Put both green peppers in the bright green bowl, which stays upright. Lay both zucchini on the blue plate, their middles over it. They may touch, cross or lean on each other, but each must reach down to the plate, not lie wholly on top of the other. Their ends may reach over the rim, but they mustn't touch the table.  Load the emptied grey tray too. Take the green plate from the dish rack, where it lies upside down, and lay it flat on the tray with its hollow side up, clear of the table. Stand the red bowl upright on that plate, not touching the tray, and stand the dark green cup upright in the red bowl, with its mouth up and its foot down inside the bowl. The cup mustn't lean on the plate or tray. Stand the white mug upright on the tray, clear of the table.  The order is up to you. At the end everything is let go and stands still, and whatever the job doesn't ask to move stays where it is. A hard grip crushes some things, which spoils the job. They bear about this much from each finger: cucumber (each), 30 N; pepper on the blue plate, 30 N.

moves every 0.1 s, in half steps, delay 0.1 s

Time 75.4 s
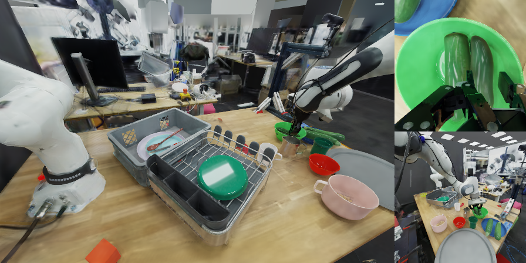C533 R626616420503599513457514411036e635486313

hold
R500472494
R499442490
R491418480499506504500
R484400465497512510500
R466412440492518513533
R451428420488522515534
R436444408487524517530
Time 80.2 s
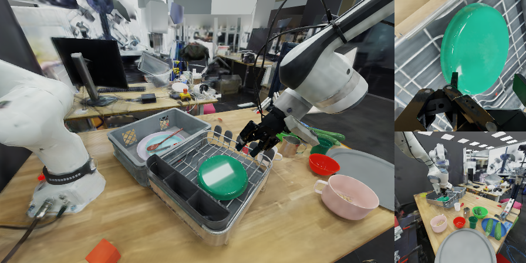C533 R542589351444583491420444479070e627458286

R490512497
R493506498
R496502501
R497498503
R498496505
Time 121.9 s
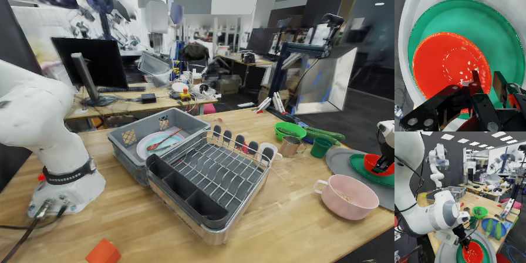C533 R689618363528594520424535445023e667462295

R460414508490500514500
R453422529485500518510
R453434542482500521510
R455452548480498522508
R453466559480498522500
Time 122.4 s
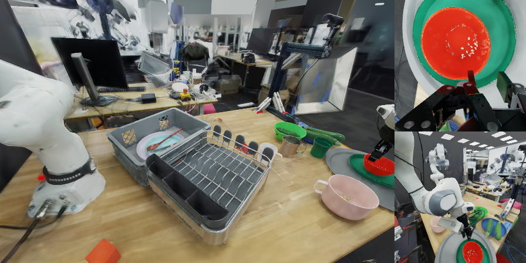C533 R681605369518597513420522445033e667457288

R454474575481498524500
R454480586481498526500
R451484596480498528500
R448490601481498530500
R445492604481500530500
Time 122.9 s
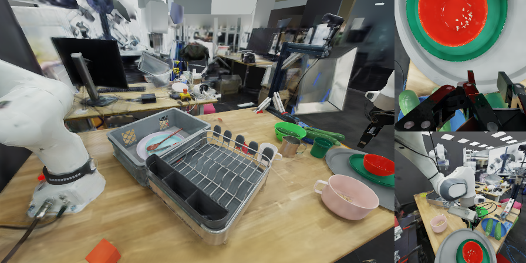C533 R674598381506600503418507443034e670459290

R445496602482500532500
R446500595483500529500
R449502586485500529500
R456504575486500526500
R463506558488500521500
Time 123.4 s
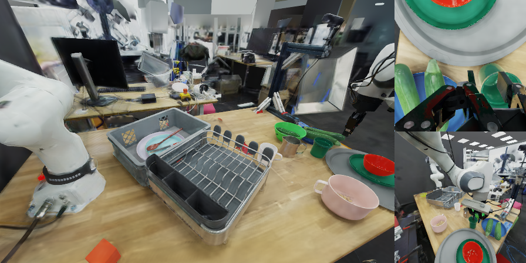C533 R668595394495600494418493443034e673465297

R465514546490500520500
R466520537491500518500
R464524532493498517500
R466524529493498515500
R467522526493498515500
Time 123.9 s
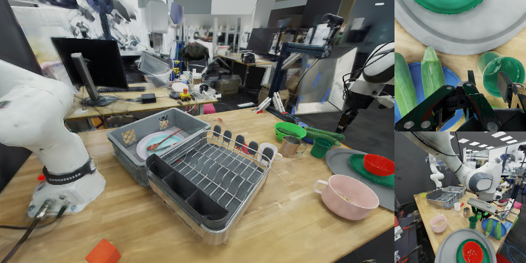C533 R665597399489599490419485444034e675472302

R466520525493500515500
R468518524493500515500
R470516523495500515500
R475512519496500512500
R476508517496500512500
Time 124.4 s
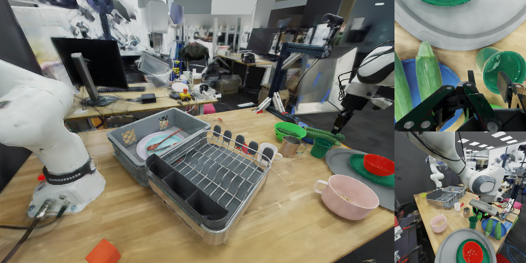C533 R663600402485598488419481445034e676476305

R477506512497498510500
R478504510497498510500
R478504510497498510500
R478504510497500510500
R482504510498500507500
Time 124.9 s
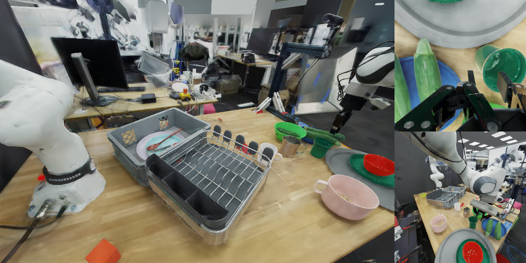C533 R662600402483598487420479445034e676477306

R490504508
R495502504
hold
hold
hold
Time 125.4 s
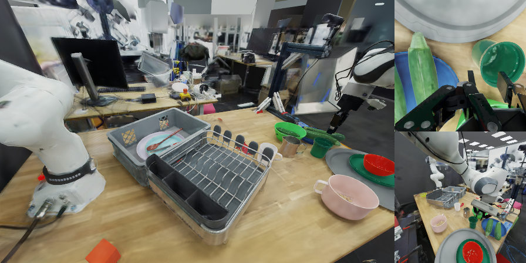C533 R660601403481597487420477445034e676479307

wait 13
R501500496
R501502496
R501502496
hold
hold
hold
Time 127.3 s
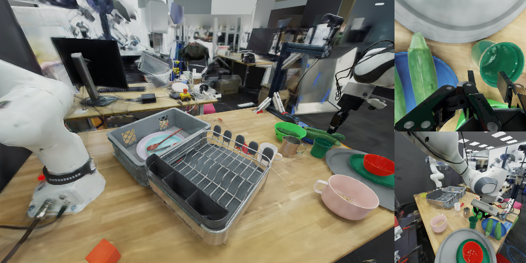C533 R660600403481597486420477444034e676478307

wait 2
R496530495
R490558489
R488570489
R486584496
R486592503
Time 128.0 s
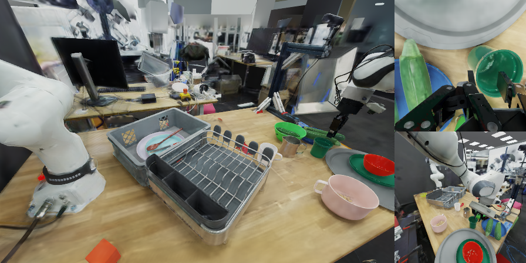C533 R659606399480597485420475445034e677479307

R489576510
R492558513
R498536518
R500522519
R503516520
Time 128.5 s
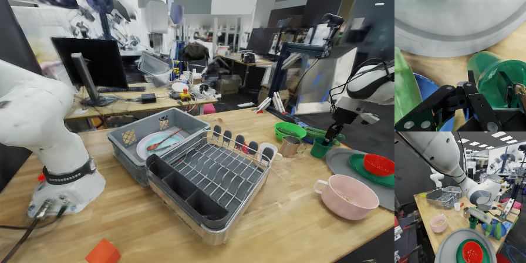C533 R657614398479597485420474445034e677483310

R503516520
R503516520
R503516520
R502516516503500497466
R501512515501500497466
R502508512500500500469
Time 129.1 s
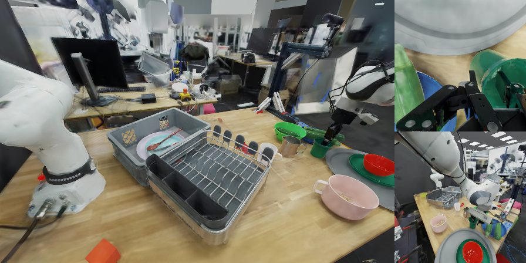C533 R657616399481597486420476444020e676484310

R501504510500500500480
R502502506500500500490
R501500502500500500493
R499500498498500501493
R499500498498500501493
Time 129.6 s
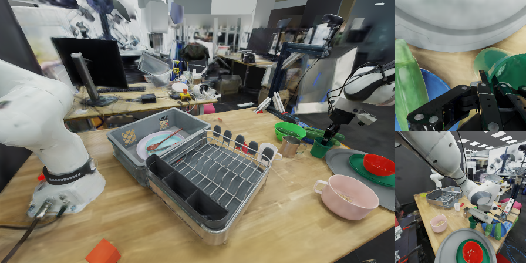C533 R658616401481597487420477444006e676484311

hold
R499500496
R499500496
R501500496
R501476496
R500450494
R509418490
R517386483
R514398480
R507422478
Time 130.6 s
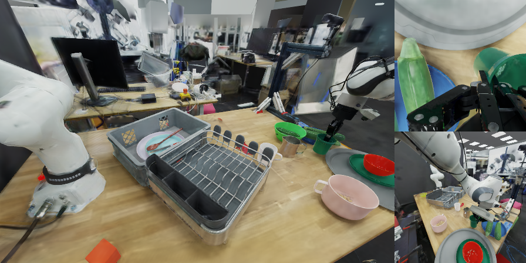C533 R660609402483598486420478444006e676482310

R498454475
R490478472500498506493
R486486473498498507493
R487484475500498506493
R493482479
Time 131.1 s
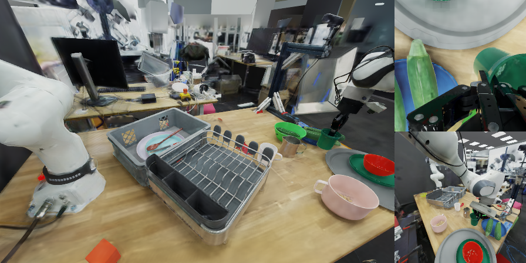C533 R661604401482597486420477445006e676478307

R497484486
R499488492
R499496498
R499502503
R498506507
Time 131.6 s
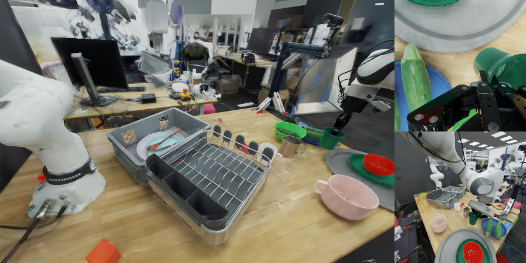C533 R660601398481597486421476444006e676475305

R499506509
R499506509
R501506508
R500506506
R499506504
